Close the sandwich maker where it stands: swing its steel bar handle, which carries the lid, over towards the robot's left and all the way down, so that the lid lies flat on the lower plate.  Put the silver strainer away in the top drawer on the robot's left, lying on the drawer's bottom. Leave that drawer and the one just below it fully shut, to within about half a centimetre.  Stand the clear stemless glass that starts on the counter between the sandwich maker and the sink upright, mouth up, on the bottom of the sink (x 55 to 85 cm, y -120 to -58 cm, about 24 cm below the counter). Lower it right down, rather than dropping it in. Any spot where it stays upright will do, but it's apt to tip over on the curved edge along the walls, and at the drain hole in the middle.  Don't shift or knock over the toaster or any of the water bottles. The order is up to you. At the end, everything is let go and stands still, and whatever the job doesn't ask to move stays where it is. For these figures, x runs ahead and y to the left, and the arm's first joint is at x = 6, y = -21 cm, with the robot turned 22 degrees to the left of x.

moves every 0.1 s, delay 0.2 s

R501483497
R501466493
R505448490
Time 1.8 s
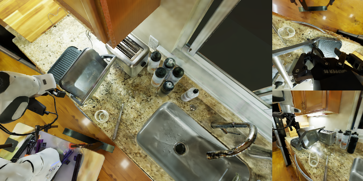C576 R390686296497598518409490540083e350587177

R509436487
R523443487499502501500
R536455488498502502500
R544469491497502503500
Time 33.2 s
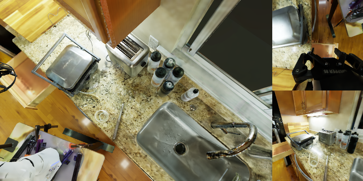C576 R317697310524597497435514425084e347586211

R533488481498498502500
R533490480499498502500
R532492481499498502500
R532493480
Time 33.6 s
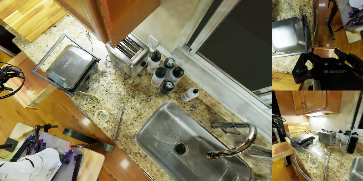C576 R331695305524597494435512425084e348585202

R532493481499498502500
R531493482500498503500
R532493483500498503500
R532494484500498502500
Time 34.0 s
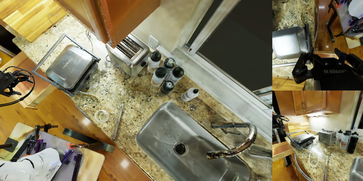C576 R345695299524597492435510425084e348585194

R532494485
R532494486500498502500
R534493487
R535493488500498501500
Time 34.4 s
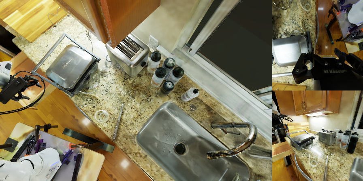C576 R357695292522597489434507425084e349585188

R537493488
R539493489500497499500
R540493489500497498500
R541492489500497498500
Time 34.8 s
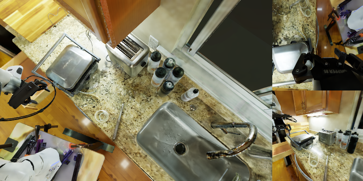C576 R369695287520597487433504426084e349586183

R542492489500497498500
R541492490500497499500
R542492490500497499500
R543492491500497498500
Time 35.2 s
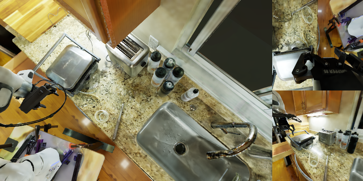C576 R382695281520597485433502425084e349586180

R543492491500497498500
R543492491500497498500
R544493492500497498500
R544493493501497498500
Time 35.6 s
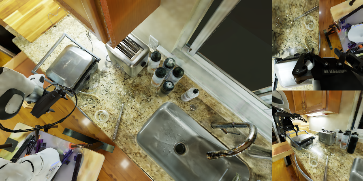C576 R395695275519597483434500425084e350587179

R545495494501497498500
R547497494501497498500
R547498495500497498500
R547504497500497497500
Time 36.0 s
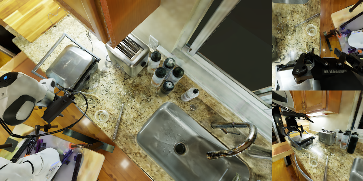C576 R408695269519597482434499425084e350587179

R548510500500497497500
R547514502499497498500
R544518504499497498500
R541520506499497498500
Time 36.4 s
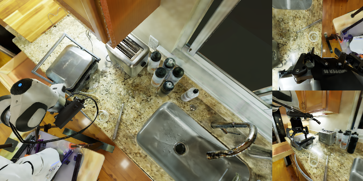C576 R420697264519597482434499425084e352586180

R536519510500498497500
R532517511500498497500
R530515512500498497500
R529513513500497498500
